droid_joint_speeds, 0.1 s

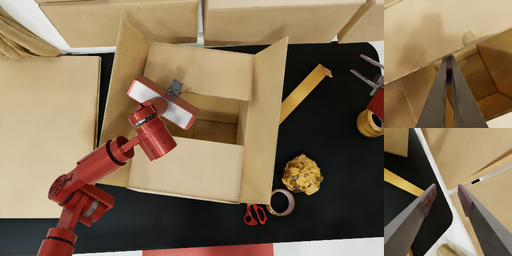R joints 146 -68 -70 -63 43 87 -95, 643 -426 241, 73 43 -53, 68 -41 60, 39. L joints -154 -101 143 -73 -34 95 -27, 573 88 254, 39 -21 -90, -55 -83 -5, 0. Camera 285 60 1221, 20 -1 -98, -4 -100 0

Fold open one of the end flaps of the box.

[0.00, 0.00, 0.00, 0.00, 0.00, 0.00, 0.00, 0.58, -0.06, 0.01, -0.06, 0.03, 0.00, -0.04, 0.02, 1.00]
